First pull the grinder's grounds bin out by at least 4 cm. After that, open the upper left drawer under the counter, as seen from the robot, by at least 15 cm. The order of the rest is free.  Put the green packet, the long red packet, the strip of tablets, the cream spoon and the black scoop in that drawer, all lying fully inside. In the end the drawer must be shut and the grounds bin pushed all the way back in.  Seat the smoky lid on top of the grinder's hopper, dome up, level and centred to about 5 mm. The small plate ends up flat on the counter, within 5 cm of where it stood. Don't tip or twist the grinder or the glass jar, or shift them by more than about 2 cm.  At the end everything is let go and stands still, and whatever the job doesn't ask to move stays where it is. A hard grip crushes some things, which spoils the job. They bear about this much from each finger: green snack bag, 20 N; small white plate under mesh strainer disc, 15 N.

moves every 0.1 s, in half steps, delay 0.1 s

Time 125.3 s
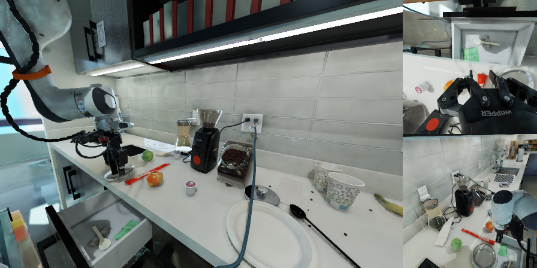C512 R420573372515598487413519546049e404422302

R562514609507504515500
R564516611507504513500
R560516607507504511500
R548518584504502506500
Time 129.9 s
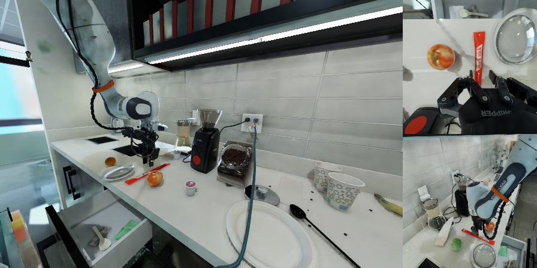C512 R436579400495600493416499554049e406433325

R505550516
R505544516
R505538518
R507534519
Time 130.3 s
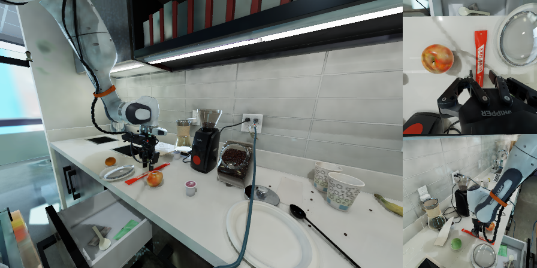C512 R436584399495600493416500554049e406435328

R507534519
R507534521
R507534521
R507532521
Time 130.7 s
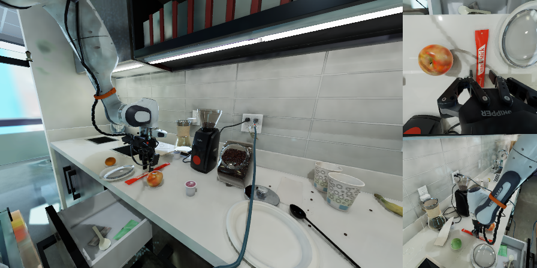C512 R436586399495600493416500554049e406436330

R507528521
R506524523
R506520523
R506518523
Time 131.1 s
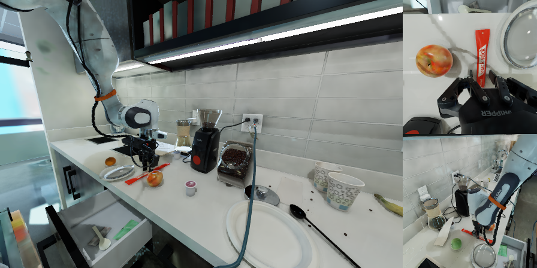C512 R436587399495600493416500554049e406437331

R507518519
R505514512
R504508506
R500502504
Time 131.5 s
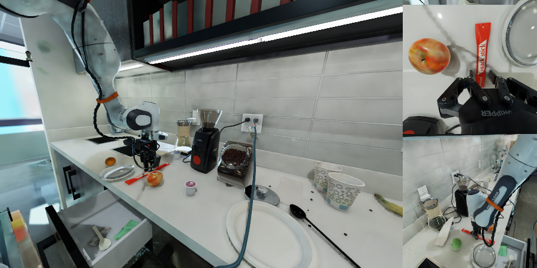C512 R436590402496600494415500553049e406438333

hold
R498494500
R498494498
R498496496
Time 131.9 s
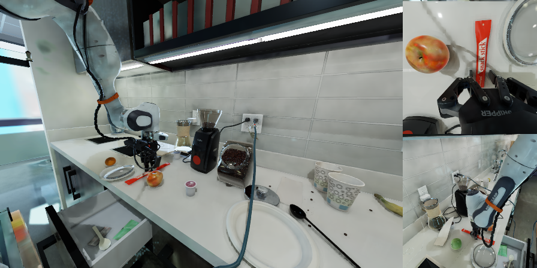C512 R437590402496600494415500553049e406439334

R498496496
R498496496
R498496496
R498496496
R498496496
R498494496
R498492496
R498492496500500500460
R498494494498500500460
R499496492498500500461
R499498492498500500470
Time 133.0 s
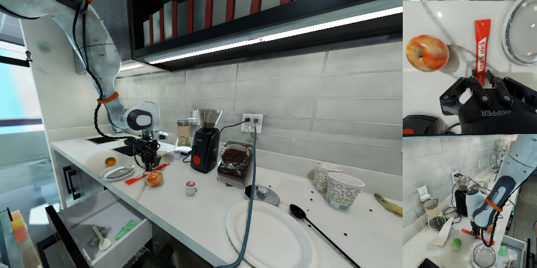C512 R436589403496600495415499553028e406438333

R499498492498500500478
R499502488496500500486
R499508486496500500490
R501508488496500500490
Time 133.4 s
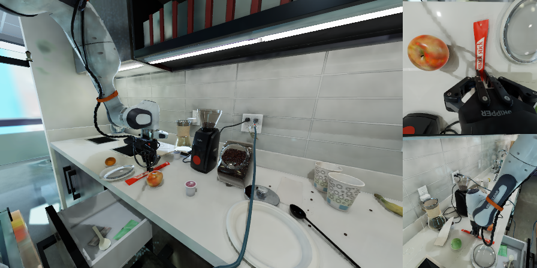C512 R436588403496600496415499553016e406438332

R501508490496500500490
R501508490
R501508492
R501508492
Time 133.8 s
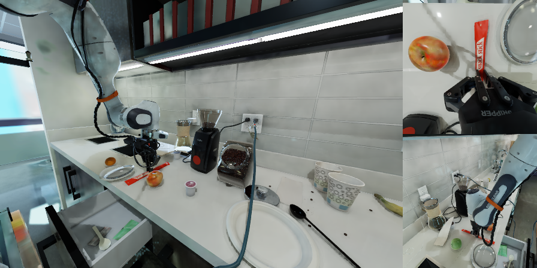C512 R436588402496600495415499553016e406437332

R500508494
R500492494
R500476496
R497444490
R495412490
R489382489502502498492
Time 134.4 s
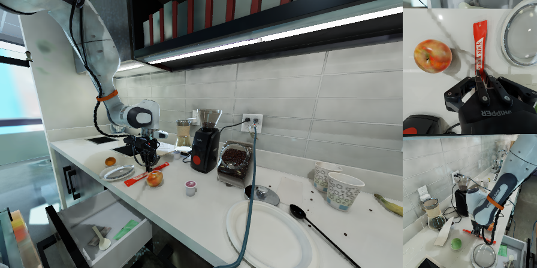C512 R436585400496600492415500552008e406435329

R485362487
R487388491
R490422497506502498500
R500500500500500500500
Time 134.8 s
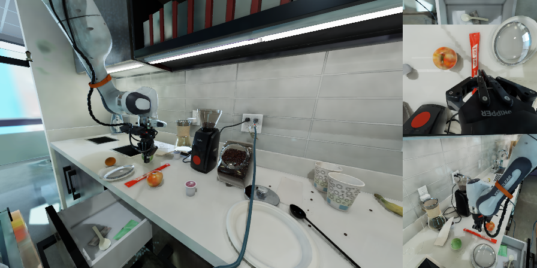C512 R434570398495600492415500553006e406429320

R500500500
R504504506
R505494516
R505488520
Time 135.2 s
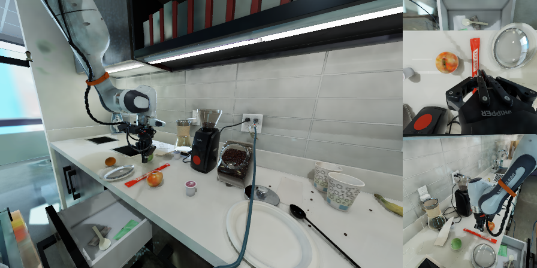C512 R434572395494599490415500553006e406428318

R504488522
R504488522
R505490518
R503494512
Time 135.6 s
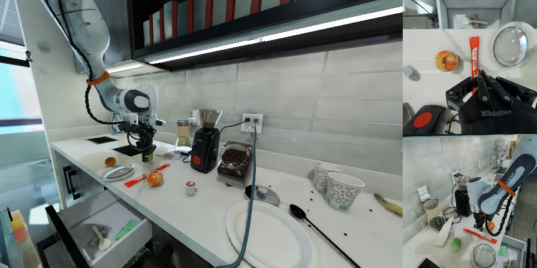C512 R434571397495600492415500552006e406428318

R504498504
hold
hold
hold
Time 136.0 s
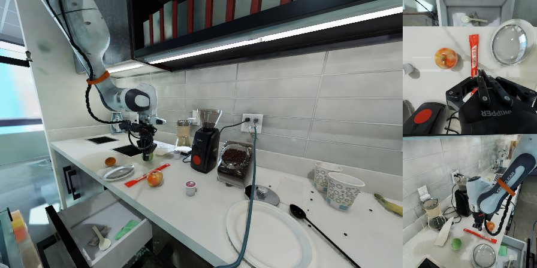C512 R434570398495600492415500552006e406429318

R513526511504498498540
R526546522508494499540
R532554528508492497540
R526564524508494499531
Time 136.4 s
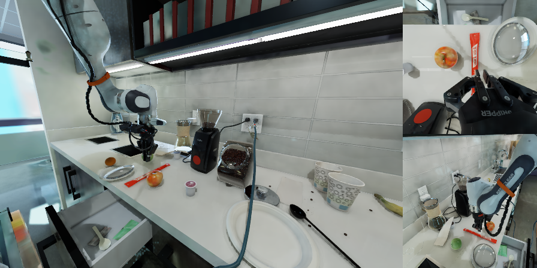C512 R436573399497600493414501551025e406430320

R514566521506496500523
R505560518506498502514
R501552516506498502506
R501544516506498504500
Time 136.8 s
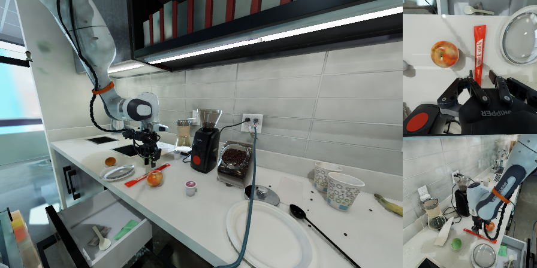C512 R438581400499600493414502551048e406433326

R501536516506498504500
R501530516506498504500
R501528514506498502500
R501528514506498502500
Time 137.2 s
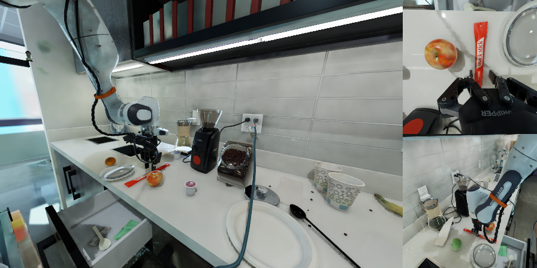C512 R438584400499600493414502550048e406435329

R501524512506498504500
R501522512506498504500
R501520512508498505500
R501516514508500503500
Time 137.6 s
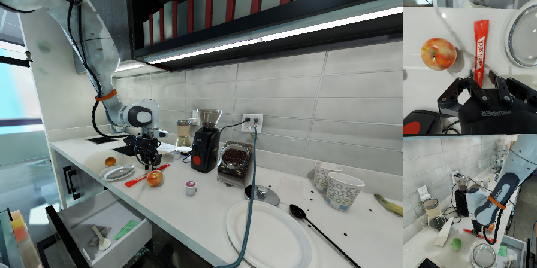C512 R438586400498600493413502550048e406437331

R499514512508500503500
R499512512506500502500
R499510510506500504500
R499508510506500504500
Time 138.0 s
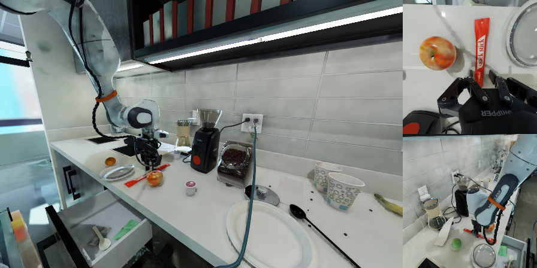C512 R439587400499600493413502550048e406437331

R499508510506500504500
R499508508
R502506506
R500504504
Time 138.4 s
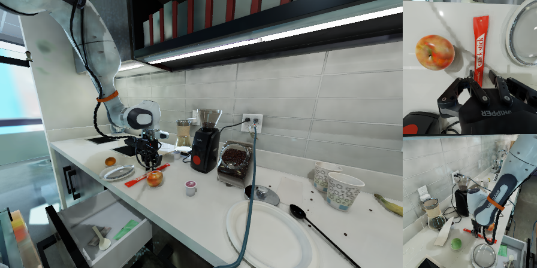C512 R438588401497600495414500550048e407437332

hold
hold
hold
hold
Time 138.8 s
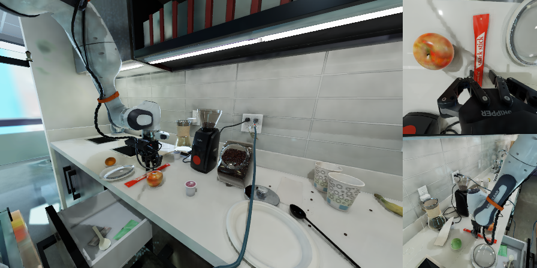C512 R438588402497600496413499550048e407438332

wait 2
R497500486498500500500
R494502473496500500500
R494504473
R494504475
R495502480
R495500484
R497498486498500500460
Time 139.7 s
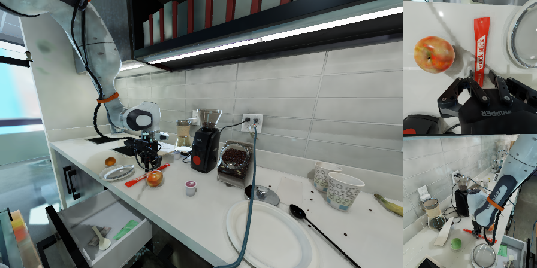C512 R438589400496600495413500550048e407438332

R497498488498500500460
R497498488498500500463
R497498488498500500472
R497498490498500500481
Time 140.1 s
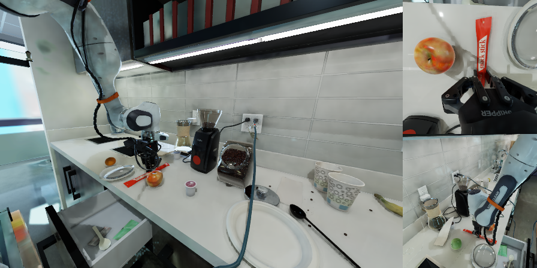C512 R438589400496600495413500550021e407438332

R497498490498500500487
R497500490498500500489
R499502490498500500490
R499502492498500500490
